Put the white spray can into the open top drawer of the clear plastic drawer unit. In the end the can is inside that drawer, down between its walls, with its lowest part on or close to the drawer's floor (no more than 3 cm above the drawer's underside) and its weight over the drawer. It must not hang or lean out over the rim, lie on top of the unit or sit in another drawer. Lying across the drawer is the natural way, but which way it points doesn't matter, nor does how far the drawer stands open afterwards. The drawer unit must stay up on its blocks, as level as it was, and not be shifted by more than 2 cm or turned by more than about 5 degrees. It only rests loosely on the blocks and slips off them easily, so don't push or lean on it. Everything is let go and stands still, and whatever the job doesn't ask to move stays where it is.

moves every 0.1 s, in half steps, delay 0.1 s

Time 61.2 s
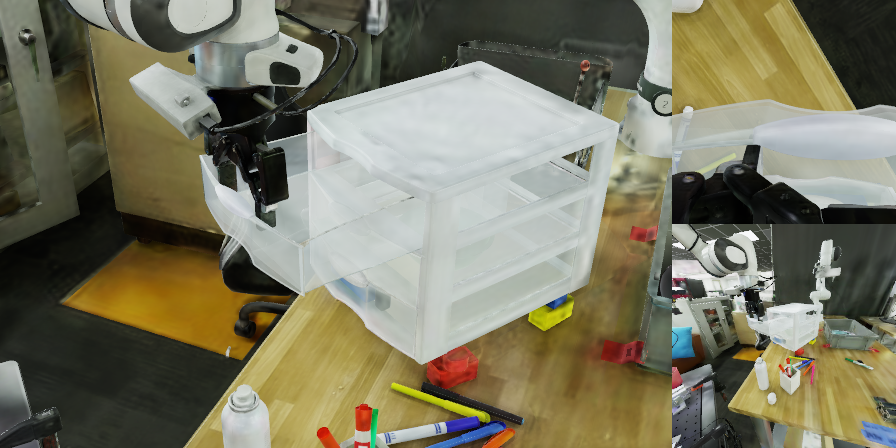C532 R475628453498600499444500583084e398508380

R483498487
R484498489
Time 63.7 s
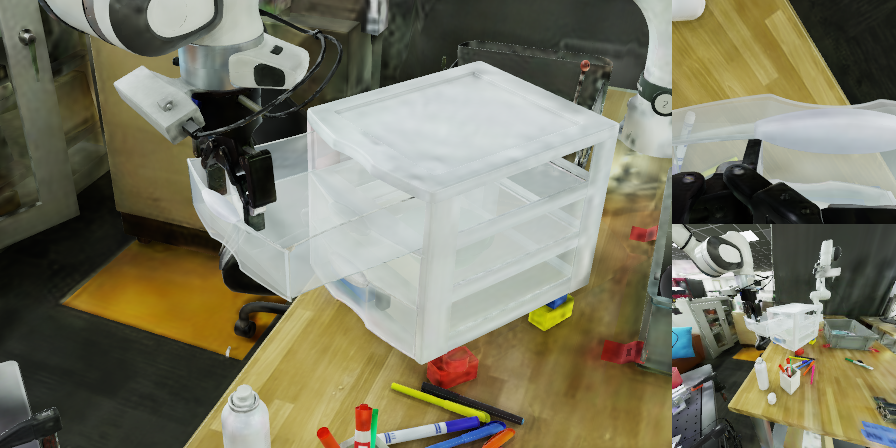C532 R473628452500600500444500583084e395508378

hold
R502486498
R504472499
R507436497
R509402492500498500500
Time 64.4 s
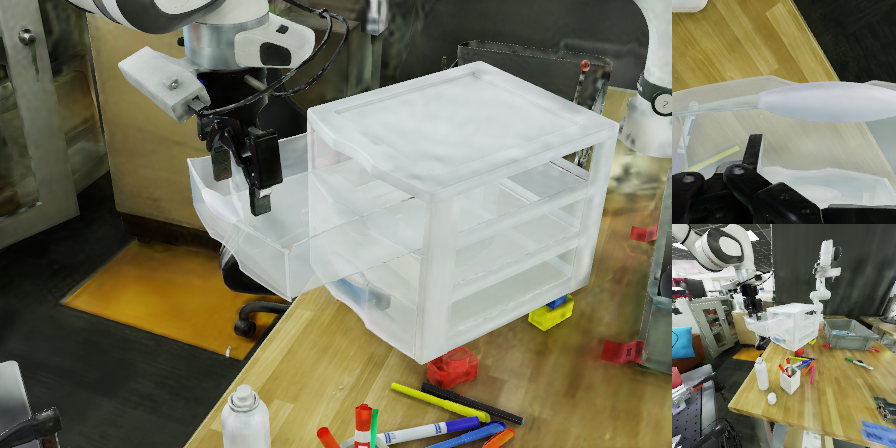C532 R475619453501600501442500582084e392507376

R511418410520454498500
R506450395524446497500
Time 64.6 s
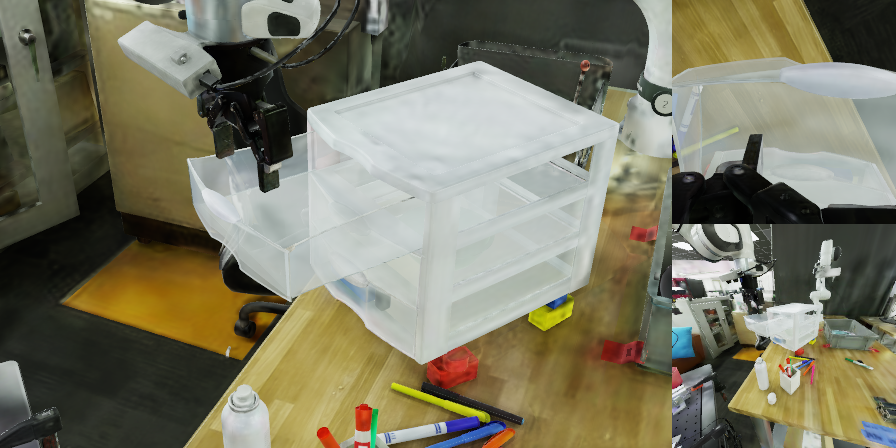C532 R478611449501600505434497575084e389507372

R501482386526440497500
R493500387528438495500
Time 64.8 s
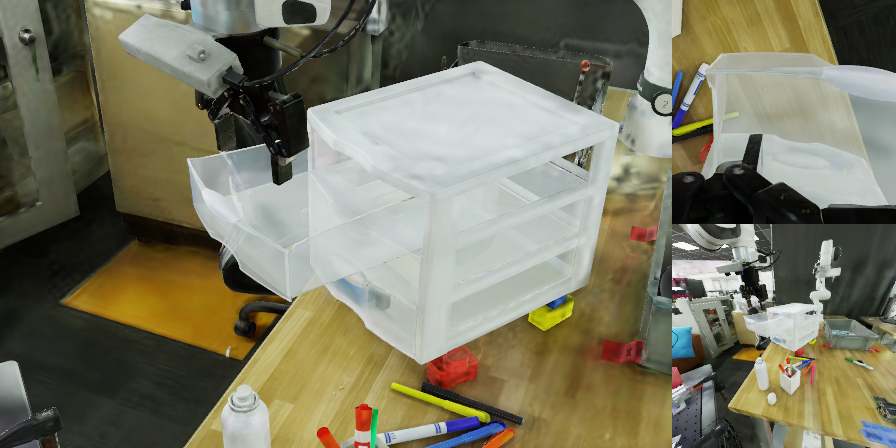C532 R480608441500599511424493564084e385507368

R492508394529436494500
R492510404533436492500
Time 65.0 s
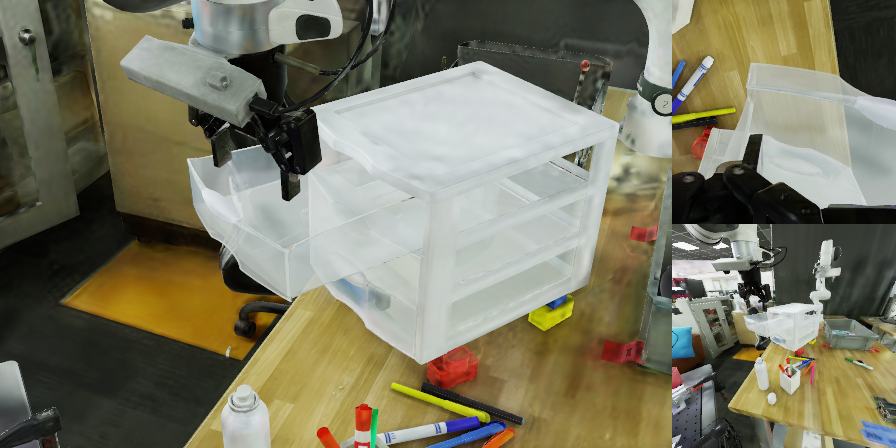C532 R481608434499599516417490554084e383507365

R493516410533436492500
R492520416533436492500
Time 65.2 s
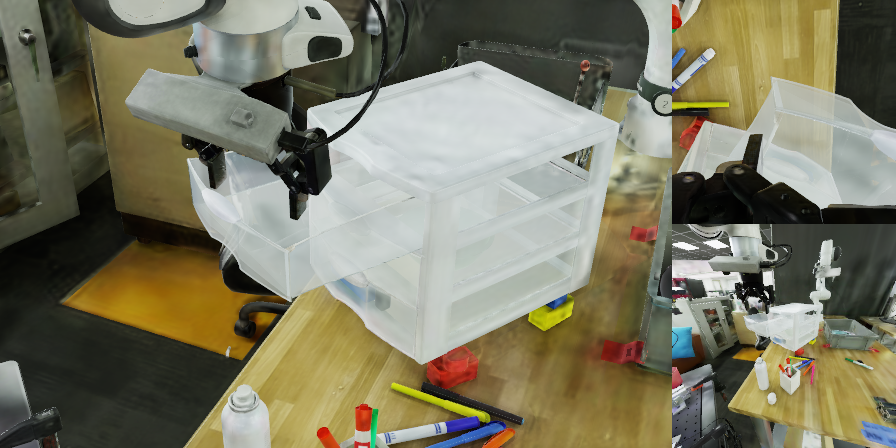C532 R482609424496597524407488535084e381508360

R493532420533434492500
R490540425533434494500
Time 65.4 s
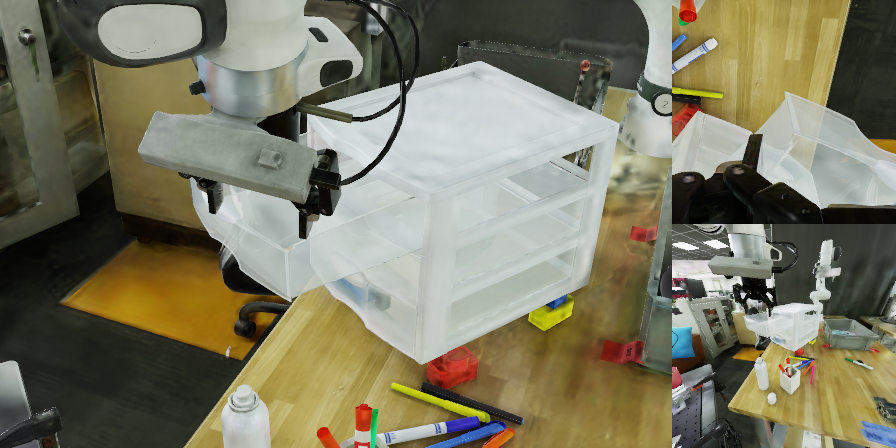C532 R483611419495596529403488523084e381508357

R491554430534434496500
R494568434532434496500
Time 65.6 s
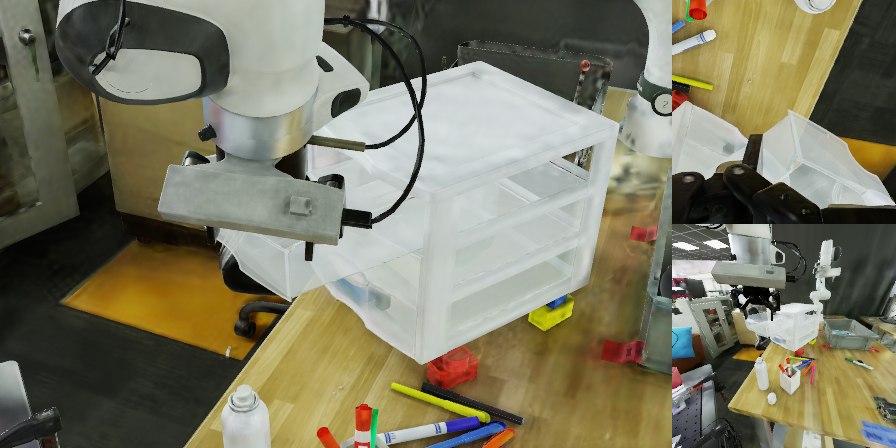C532 R484614412492593535401489506084e382508355

R499592439532434496500
R501610443530434496500
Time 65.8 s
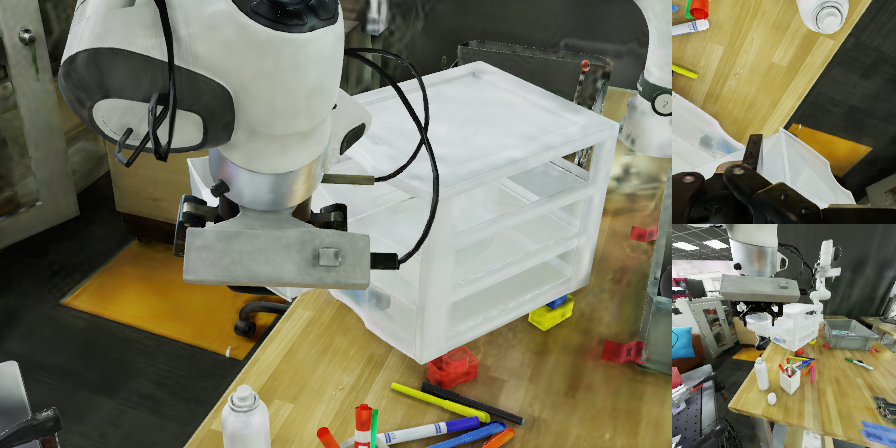C532 R483618406487590541401491489084e386508354

R508620444528436497500
R514624444524436497500
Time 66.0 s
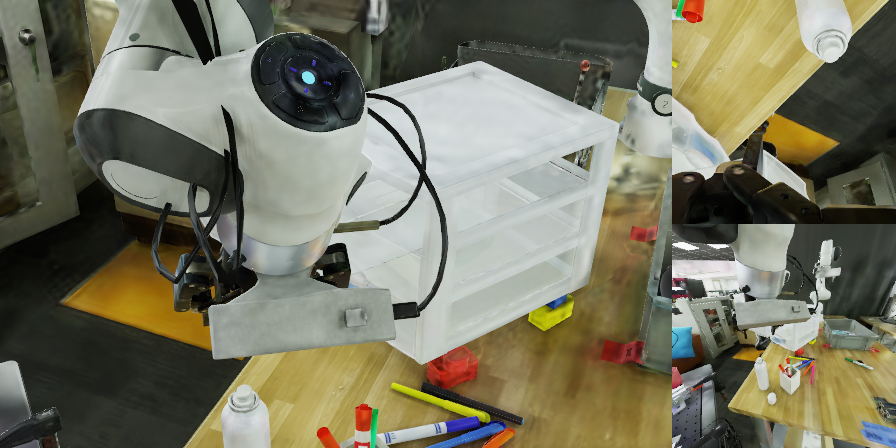C532 R482628400480586547405495468084e395508357

R518604456518448497500
R520582466512460498500
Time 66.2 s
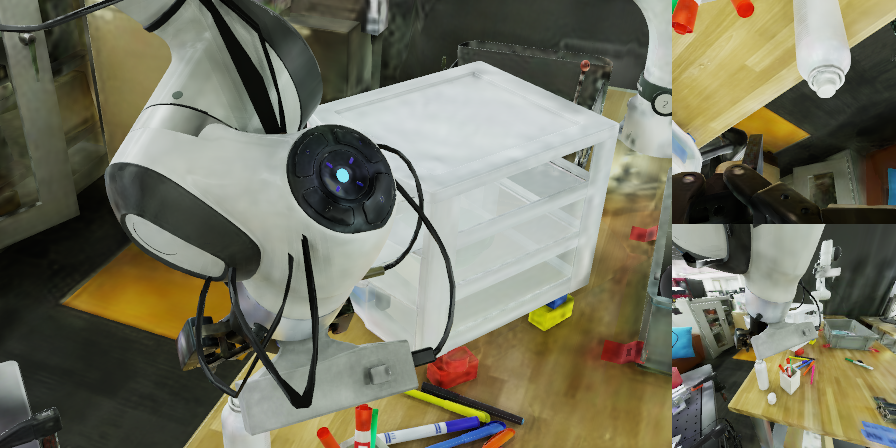C532 R482635397475584549409498458084e401508362

R517550481506474499500
R513522493502484502500
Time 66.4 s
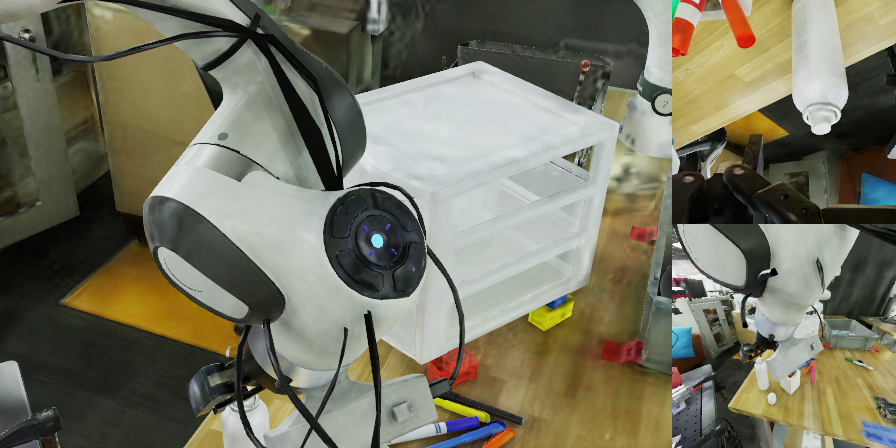C532 R484642394471583548415500448084e411510370

R508504499502492502500
R505492503
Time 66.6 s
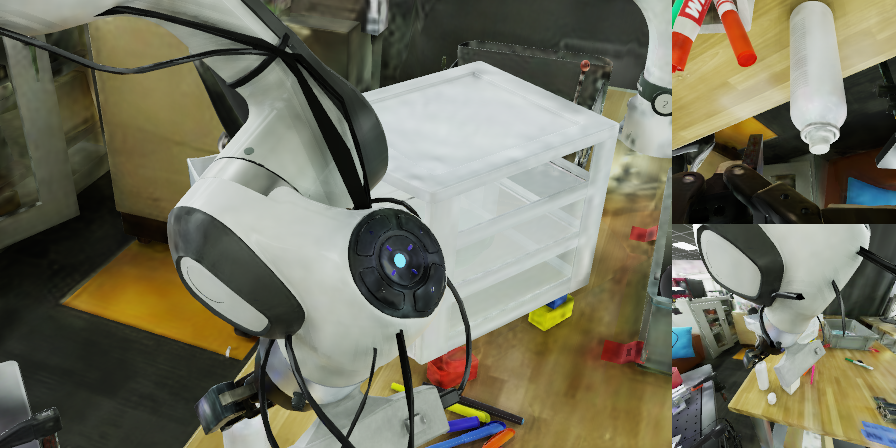C532 R484644393469583547416499446084e414511372

R501490504
R497490505
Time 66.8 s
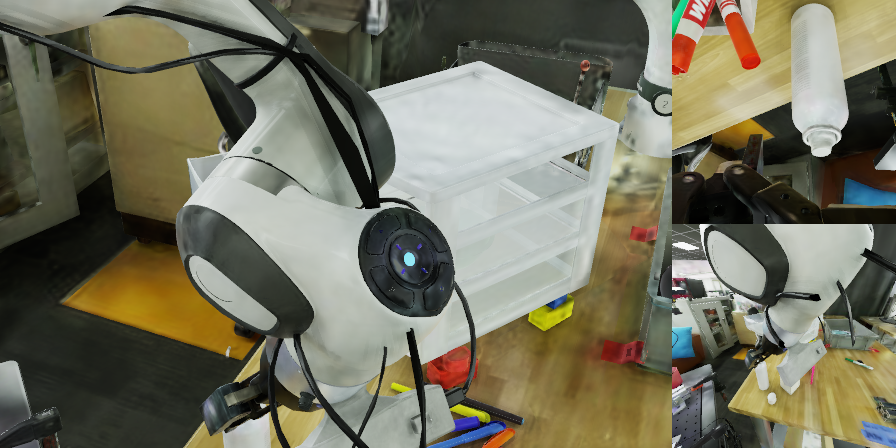C532 R485644393469583547416499445084e415511373

R496494503
R496496503
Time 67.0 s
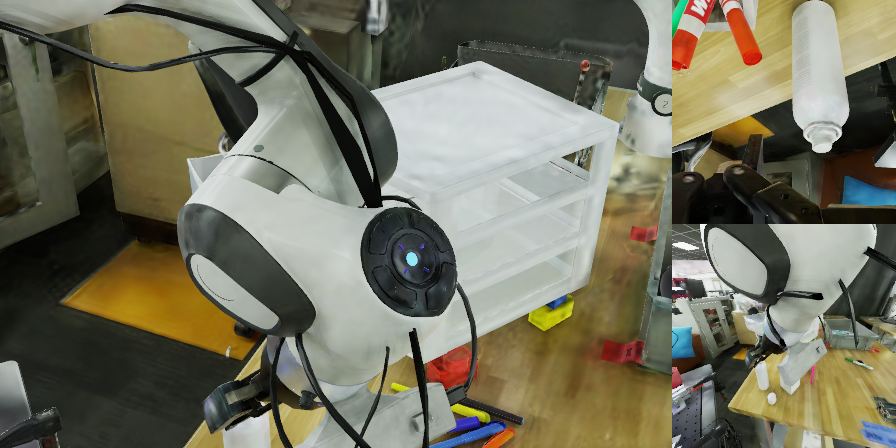C532 R485643393468582547416500445084e415511373

hold
hold
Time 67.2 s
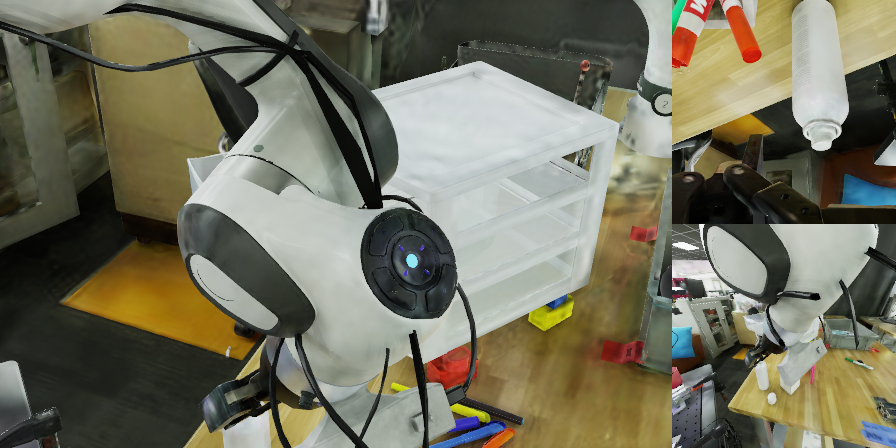C532 R485643394468582548416500445084e414511373

hold
hold
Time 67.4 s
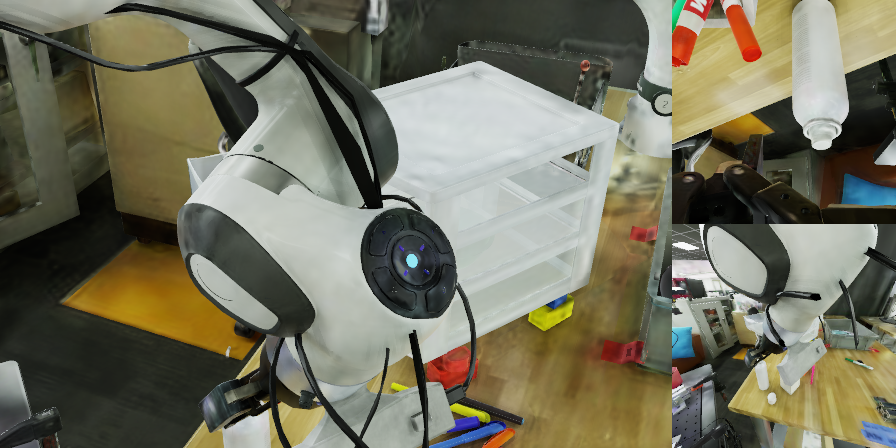C532 R485643394468582548416500445084e414511373

hold
R495508505
R492516510
R482540524
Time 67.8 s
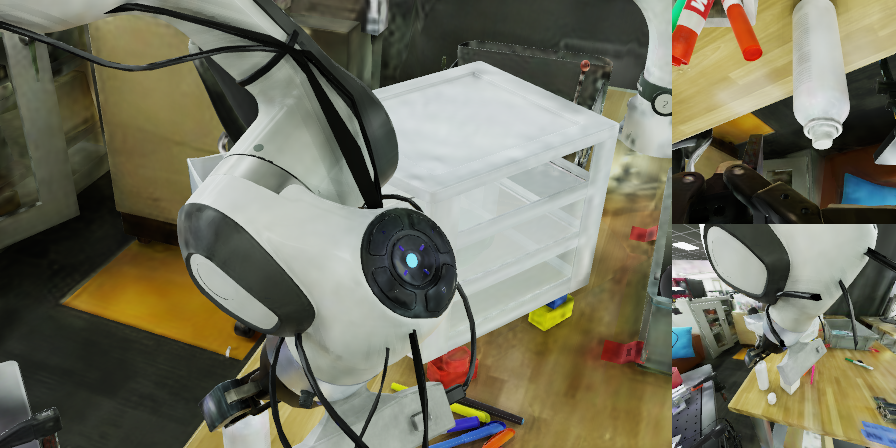C532 R485643394468582548416500445084e414511373

R472562534
R467582539
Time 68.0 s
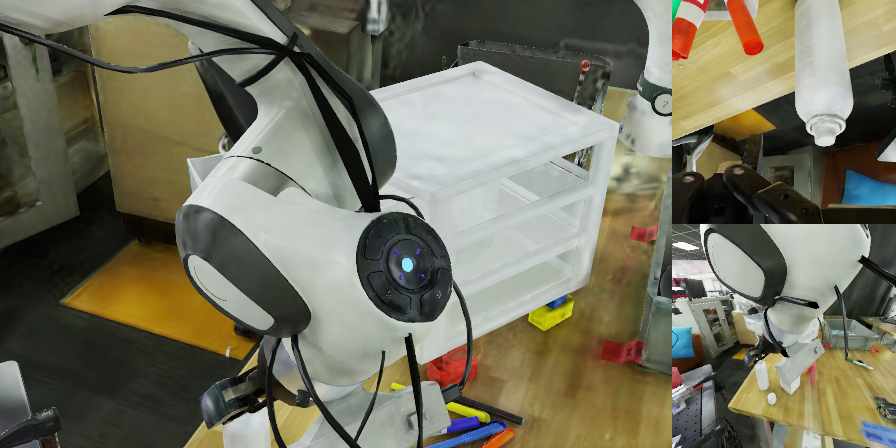C532 R483645397468581550416501446084e415511374

R465592539
R468590535494500499500
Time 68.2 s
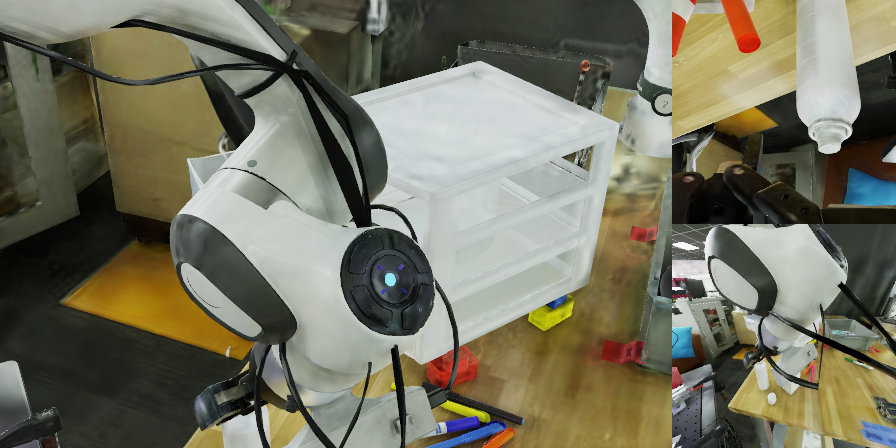C532 R481650401468580550416501446084e417512377

R473584530493500497500
R480574522493500497500
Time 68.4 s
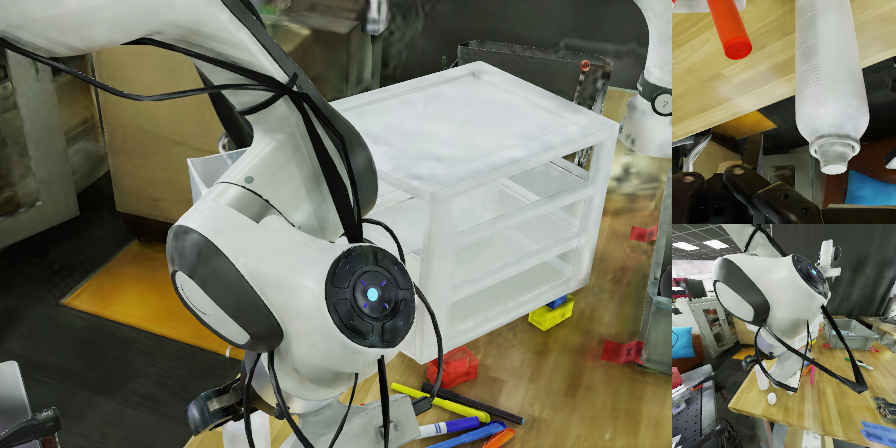C532 R479654403468580550416501446084e418513379

R483564517493498497500
R488550510
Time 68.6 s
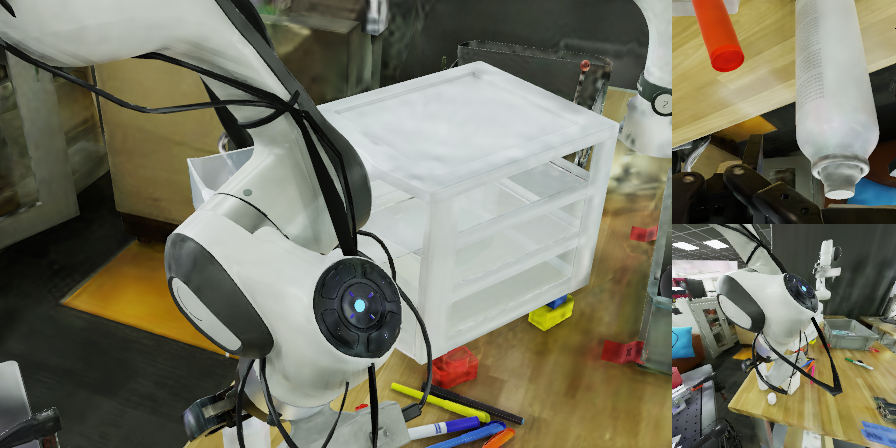C532 R477658405468581550416500446084e420514382

R491540506e520510508
R494530501e514506499
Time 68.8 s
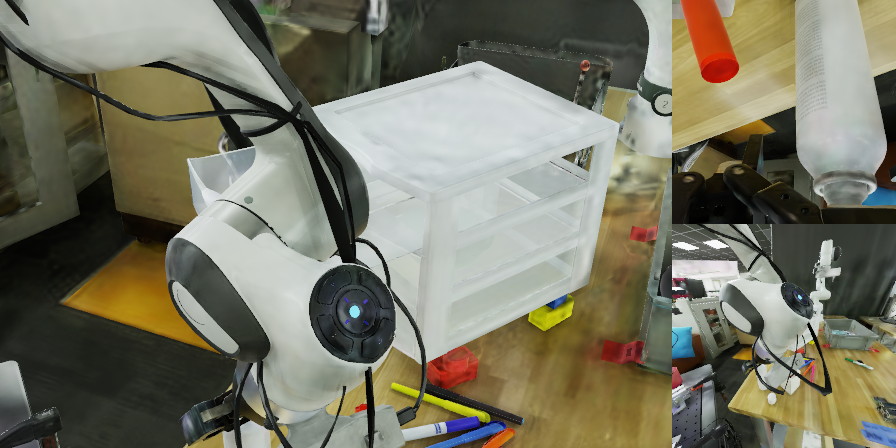C532 R476662407468581549416500445084e422516384

R495520497
R499514492
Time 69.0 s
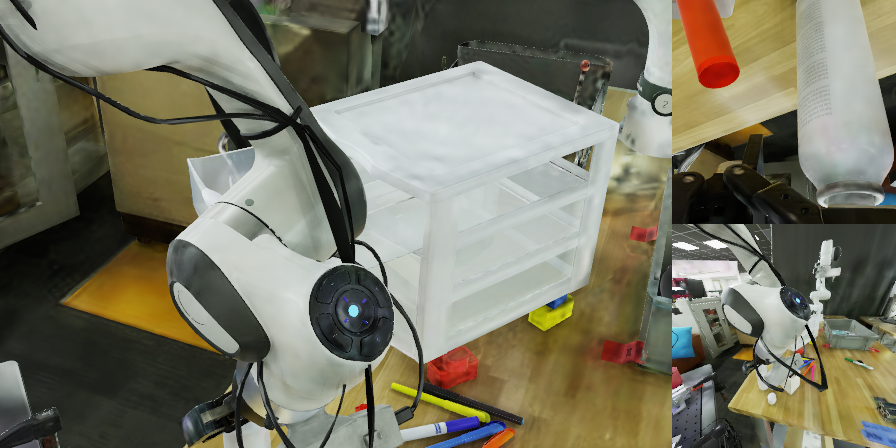C532 R476663408468581548417500444084e423516384

R498512490
R499512492
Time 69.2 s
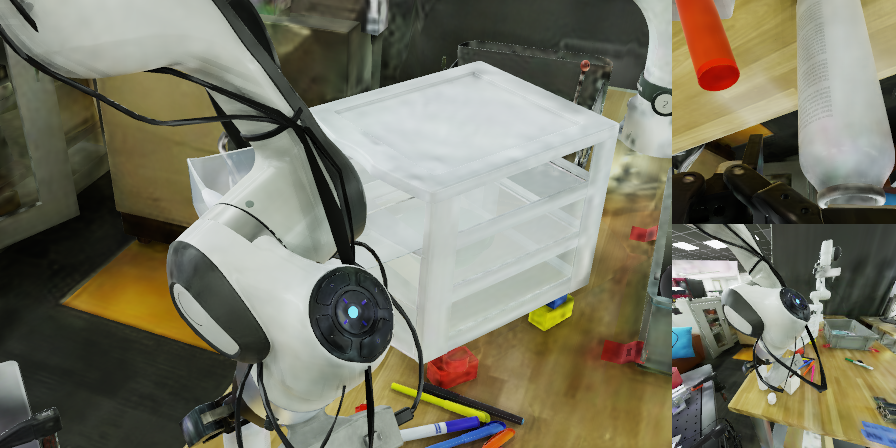C532 R476663408468581549417500445084e423516384

R497512493
R495510495
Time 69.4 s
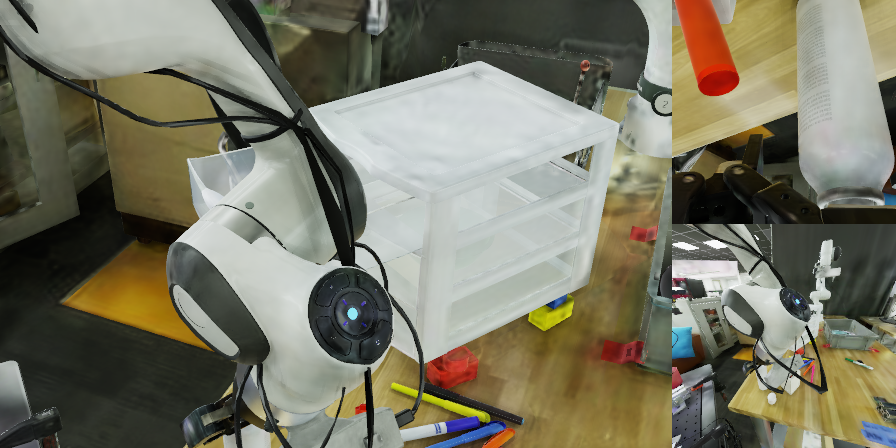C532 R476663407468582548416500445084e423516384

R495508495
R497504496
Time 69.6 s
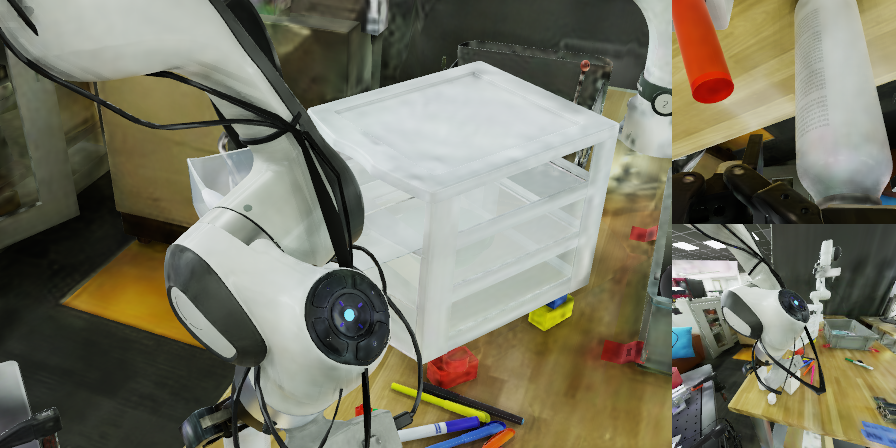C532 R476664407469582548416500445084e423516383

hold
hold
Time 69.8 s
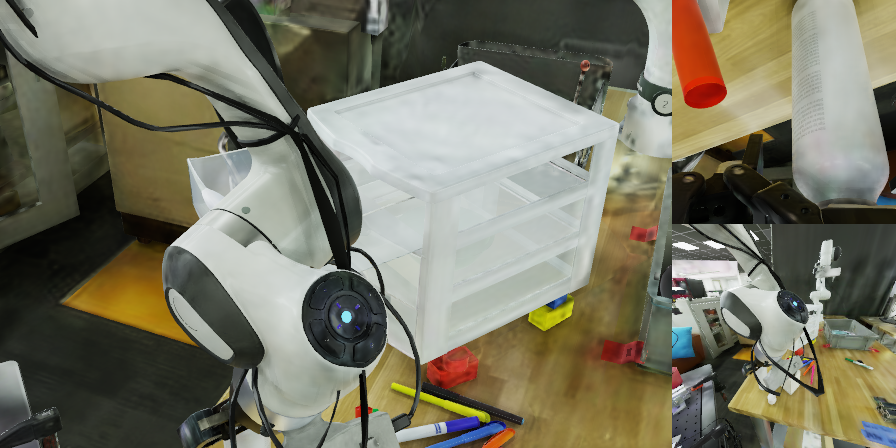C532 R476664406469582548416500445084e423516383

hold
hold
R500498500500500500460
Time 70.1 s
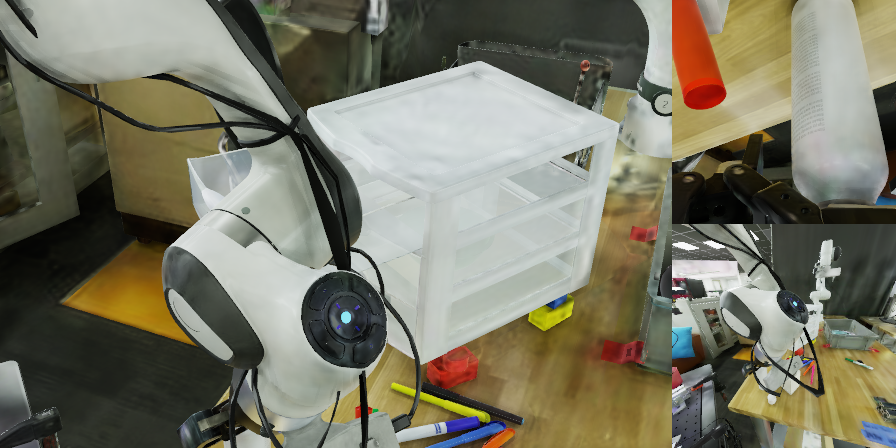C532 R476664406469582548416500445084e423516383

R500498500500500500460
R500498500500500500460
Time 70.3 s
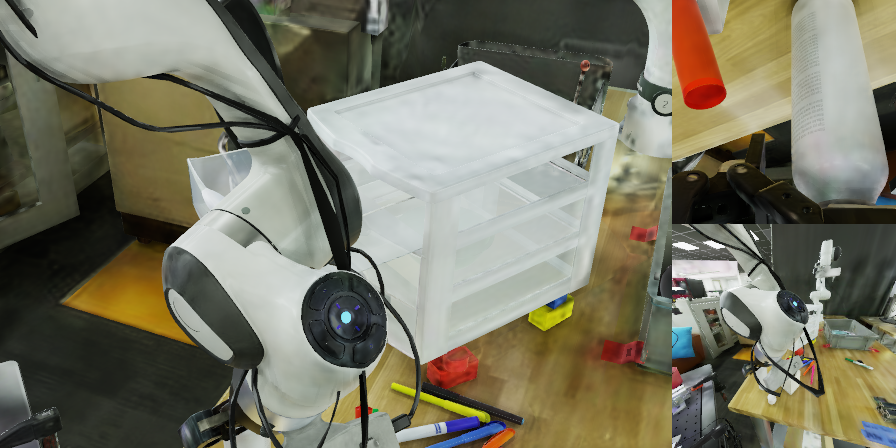C532 R476664406469582548416500445076e423516383

R500498500500500500460
R500498500500500500460
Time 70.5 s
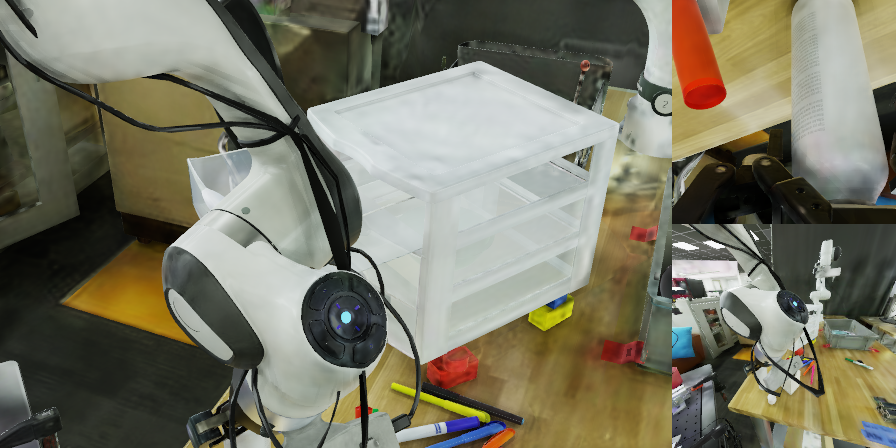C532 R476664406469582548416500445057e423516383

R500498500500500500460
R500498500500500500460
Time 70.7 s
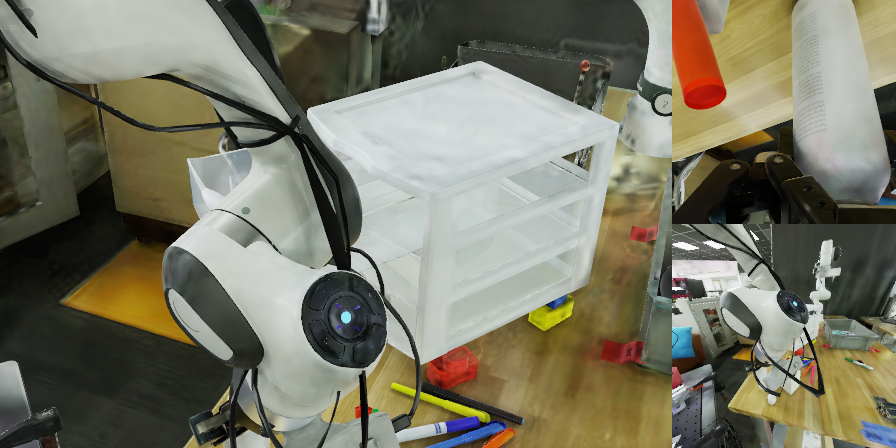C532 R476664406469582548416500445051e423516383

R500498500500500500460
R500498500500500500460
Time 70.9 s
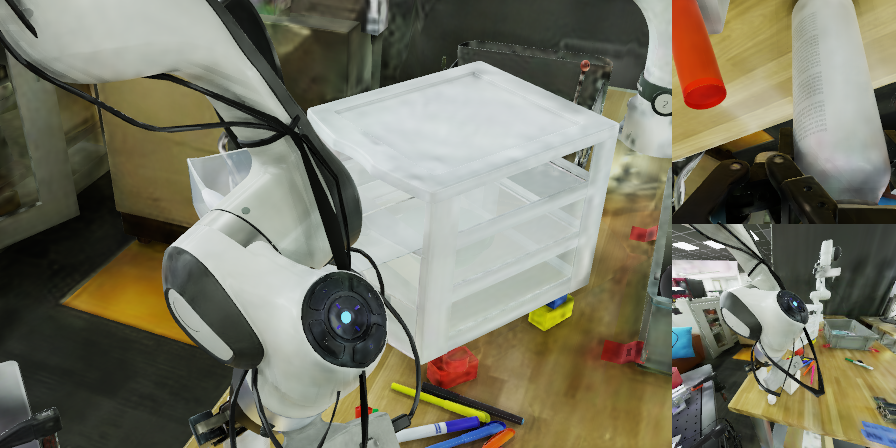C532 R476664406469582548416500445051e423516383

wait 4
R500482500
R500464500
R502416498
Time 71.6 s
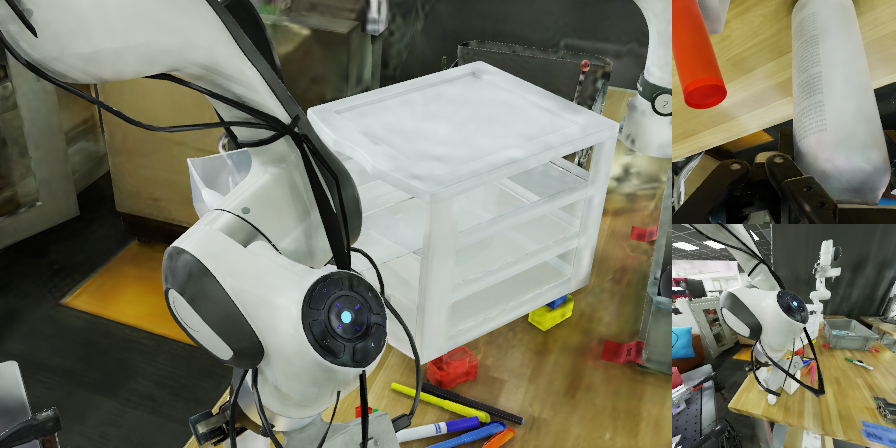C532 R476664406469582547417500445051e423516383

R502372498498502500490
R498332500
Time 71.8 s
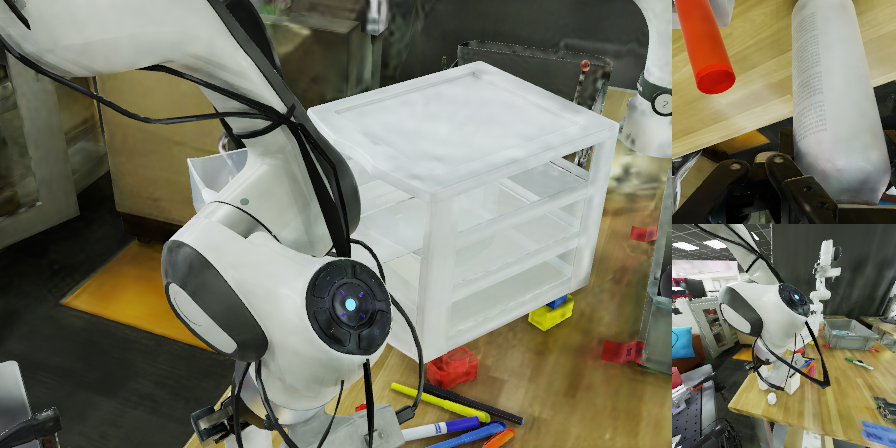C532 R477661405468583546418500443051e420514381

R493308505502506500490
R487298507502506500490
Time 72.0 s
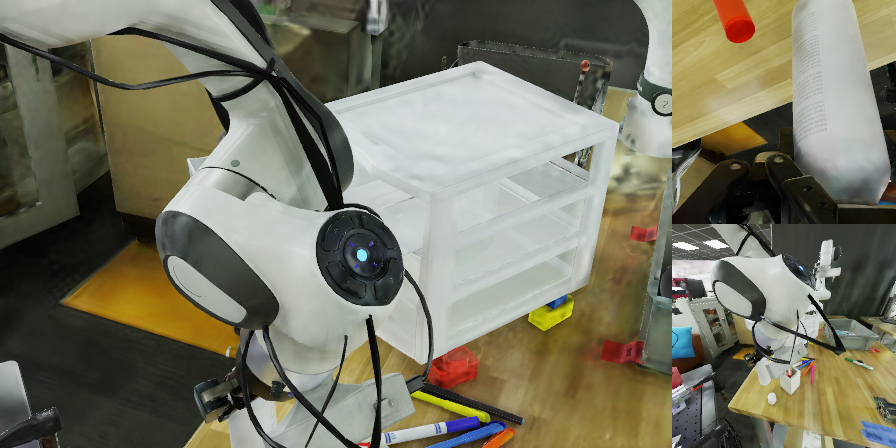C532 R479647405469584544418500443051e411510372

R483300505500506500490
R481306508495506497490
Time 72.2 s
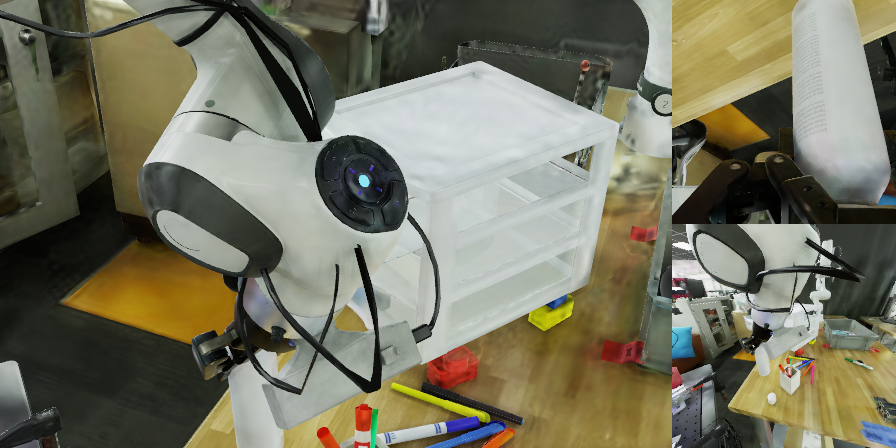C532 R479633405470584545418501443051e401508363

R485310507489506496490
R488320525475506486490
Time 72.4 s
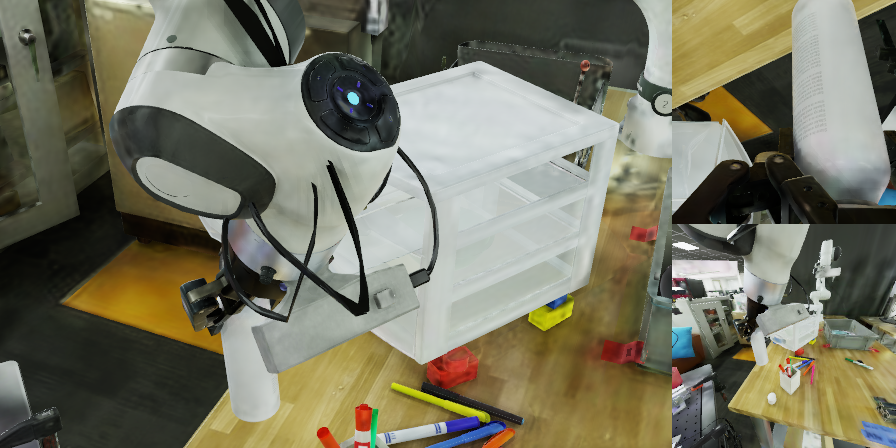C532 R478619406472585544417502444051e391508356

R492328542461506479490
R491362561448504471490
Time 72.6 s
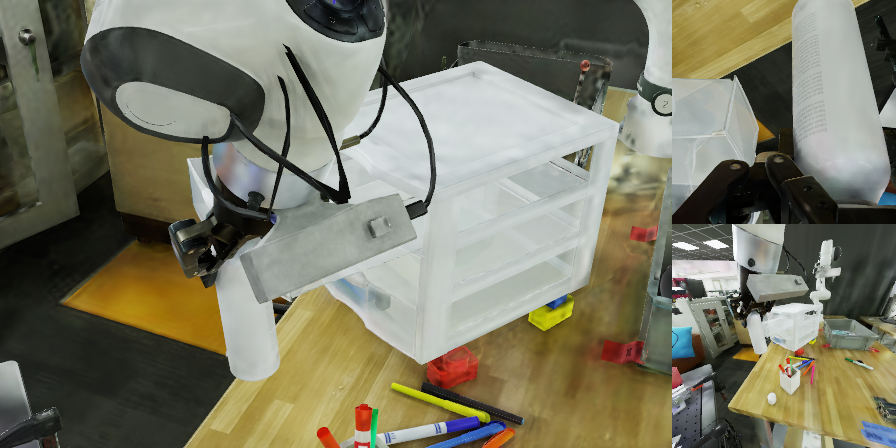C532 R478609407475588540417502444051e385508353

R489394573441504466490
R492432577436506465490
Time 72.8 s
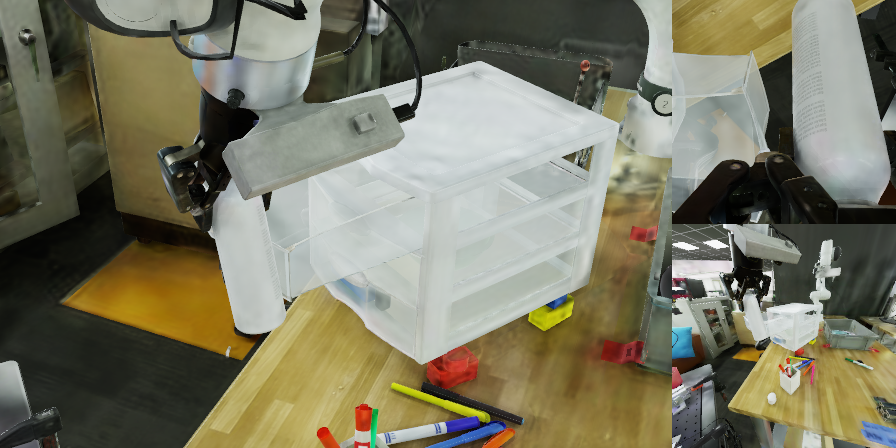C532 R477598412484594529418503443051e378509351

R497460580436506465490
R508478586436506463490
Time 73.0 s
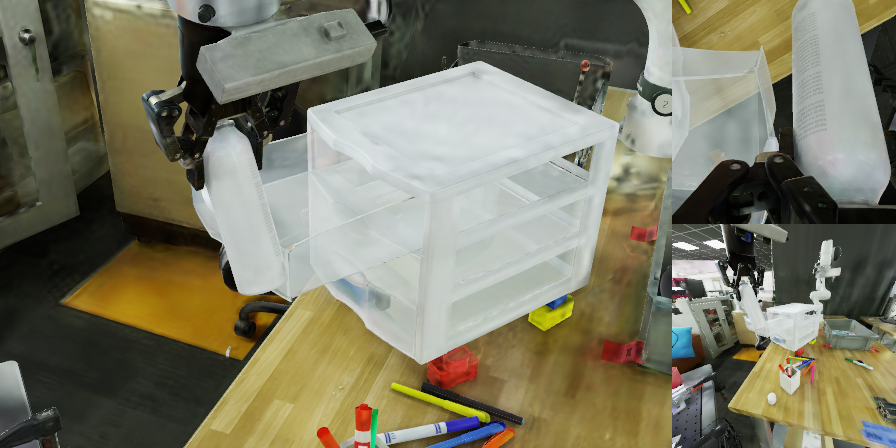C532 R475593418493599513418502443051e375510352

R516486595438506461490
R527498611438506461490
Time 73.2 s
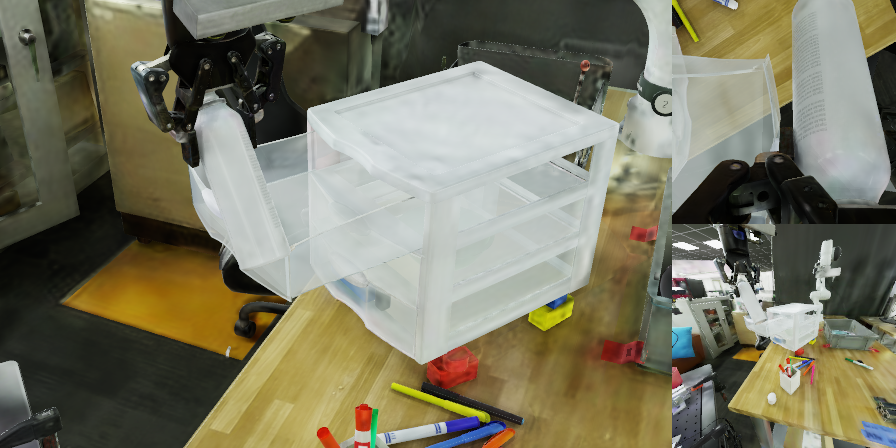C532 R474591424504600497418502442051e374509356

R532506626438508461490
R539522643436508463490
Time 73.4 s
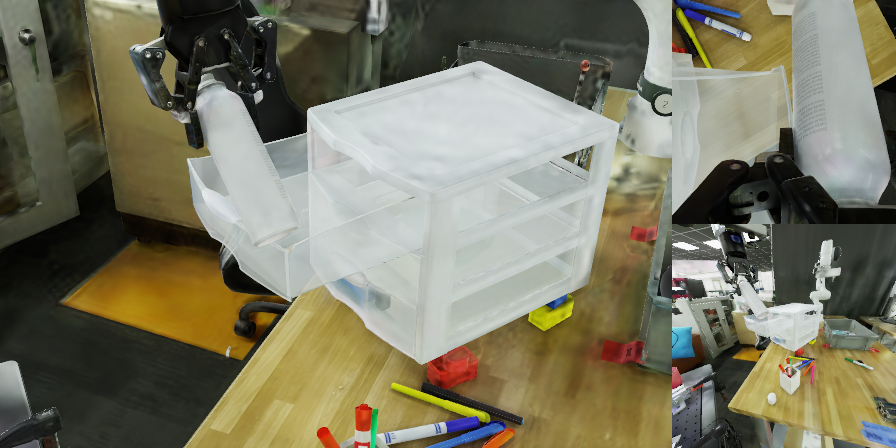C532 R475590433519596479419503442051e378508363

R544534659436508463490
R551546670438508465490
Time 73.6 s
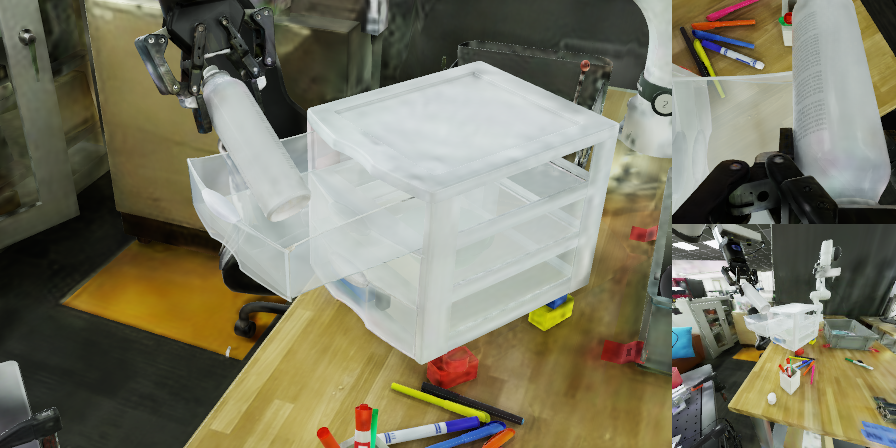C532 R477591442529588464419503441051e385507372

R554558675441508466490
R551578649452510474490
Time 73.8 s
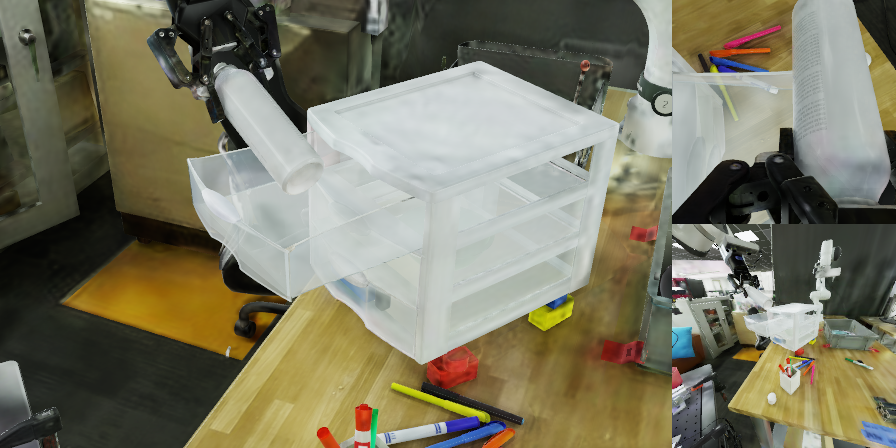C532 R478593450536581454420502440051e393508381

R543596620464512480490
R533590575478512490490
